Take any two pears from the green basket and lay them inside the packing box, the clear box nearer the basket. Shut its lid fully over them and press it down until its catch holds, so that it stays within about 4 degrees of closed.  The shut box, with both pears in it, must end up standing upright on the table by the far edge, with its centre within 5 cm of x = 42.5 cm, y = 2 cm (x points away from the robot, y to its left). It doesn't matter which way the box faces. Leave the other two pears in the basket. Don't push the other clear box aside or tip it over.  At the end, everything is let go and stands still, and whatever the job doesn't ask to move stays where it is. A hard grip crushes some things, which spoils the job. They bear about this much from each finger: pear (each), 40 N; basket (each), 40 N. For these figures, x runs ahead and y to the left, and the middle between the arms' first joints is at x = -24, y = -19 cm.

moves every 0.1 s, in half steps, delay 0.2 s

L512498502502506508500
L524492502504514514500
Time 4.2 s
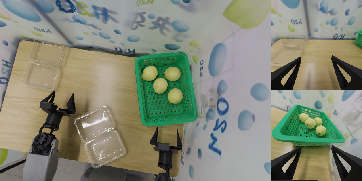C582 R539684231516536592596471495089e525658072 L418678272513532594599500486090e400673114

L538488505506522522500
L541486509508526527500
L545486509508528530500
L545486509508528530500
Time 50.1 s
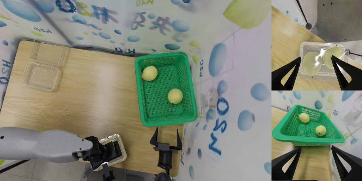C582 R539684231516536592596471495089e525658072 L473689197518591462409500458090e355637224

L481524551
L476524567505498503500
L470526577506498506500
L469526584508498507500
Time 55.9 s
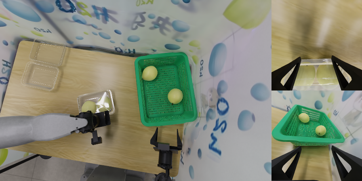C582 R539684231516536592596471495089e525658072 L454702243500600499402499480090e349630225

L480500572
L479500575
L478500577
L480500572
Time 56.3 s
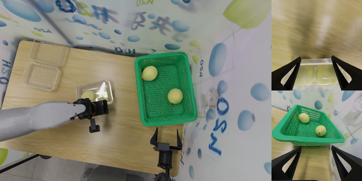C582 R539684231516536592596471495089e525658072 L451702255499600500402499482090e349627227

L479500575
L481500574500500500500
L484500569
L484500574
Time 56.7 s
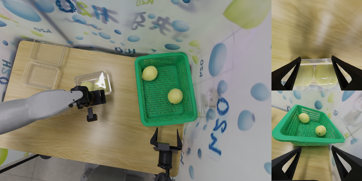C582 R539684231516536592596471495089e525658072 L448702267499600500402499481090e349626229

L486500575e514504508
L487500568e514506508
L485500567503500499500
L487504557
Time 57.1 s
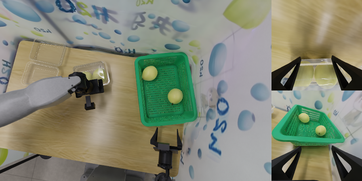C582 R539684231516536592596471495089e525658072 L445701283499600501402500481090e352625231

L488502555
L488502546
L488500537
L491500532
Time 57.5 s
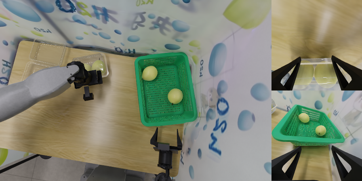C582 R539684231516536592596471495089e525658072 L443702291499600501402500482090e354625233

L493500528
L493500524
L493500521
L493500521
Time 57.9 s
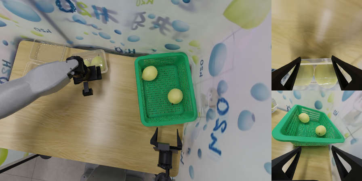C582 R539684231516536592596471495089e525658072 L443702295499600501402499482090e356624234

L493502521
L493500521
L495500513
L497500510
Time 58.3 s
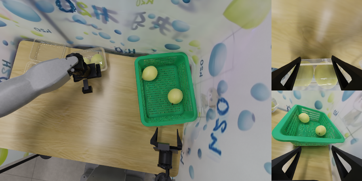C582 R539684231516536592596471495089e525658072 L442702298499600501402499482090e357624235

L497500505
L497500505
L497500505
L497500505
L498500503
hold
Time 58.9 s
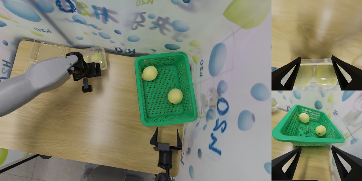C582 R539684231516536592596471495089e525658072 L442702299499600501402499482090e357624235

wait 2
L500484491
L502470480
L504440481
L504418489
L501406498
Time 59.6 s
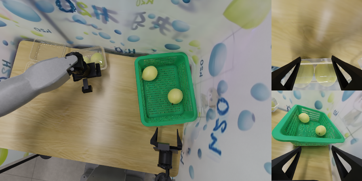C582 R539684231516536592596471495089e525658072 L443698296499600500402499482090e356622236

L502402501
L502418497
L500434496
L500464496
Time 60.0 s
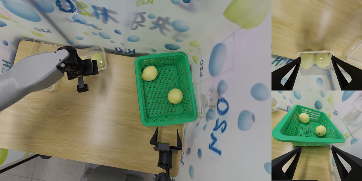C582 R539684231516536592596471495089e525658072 L443682297499600501402499482090e353617236

L500486496
L500498496
L499502493
L499502493
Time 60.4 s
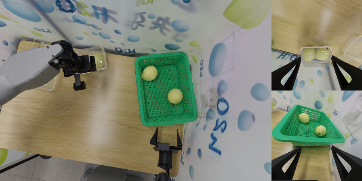C582 R539684231516536592596471495089e525658072 L443675298500600502402500482090e352614237

L500502496
hold
hold
hold
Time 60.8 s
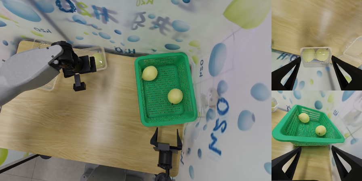C582 R539684231516536592596471495089e525658072 L443675297500600502402500482090e352614237

hold
hold
hold
hold
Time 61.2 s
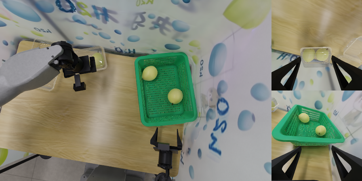C582 R539684231516536592596471495089e525658072 L443675297500600502402500482090e352614237

hold
hold
hold
hold
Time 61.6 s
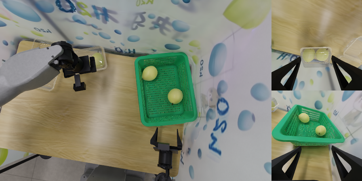C582 R539684231516536592596471495089e525658072 L443675297500600502402500482090e352614237

hold
hold
hold
hold
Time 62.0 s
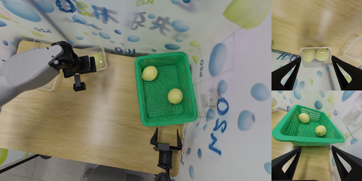C582 R539684231516536592596471495089e525658072 L443675297500600502402500482090e352614237

done
